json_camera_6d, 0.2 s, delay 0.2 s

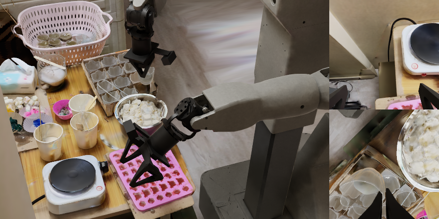R -67 -110 1649, 1 74 67, -43 61 -66, 5. L -86 151 1325, -72 67 19, -29 -54 79, 89. Base. Head -9 58. Camera 1173, 0 -74 -68
{"right": {"position": [-0.067, -0.110, 1.649], "rotation": [0.902, 0.284, -0.326, -0.432, 0.612, -0.663], "gripper": 0.005}, "left": {"position": [-0.086, 0.151, 1.325], "rotation": [-0.628, -0.517, -0.582, -0.292, -0.537, 0.792], "gripper": 0.089}, "base": [0.000, 0.000, 0.000], "head": [-0.150, 1.007]}

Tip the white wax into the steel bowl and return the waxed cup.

{"right": {"position": [-0.070, -0.114, 1.650], "rotation": [0.896, 0.304, -0.323, -0.444, 0.602, -0.664], "gripper": 0.000}, "left": {"position": [-0.086, 0.152, 1.326], "rotation": [-0.628, -0.517, -0.582, -0.292, -0.537, 0.792], "gripper": 0.089}, "base": [0.000, 0.000, 0.000], "head": [-0.150, 1.008]}
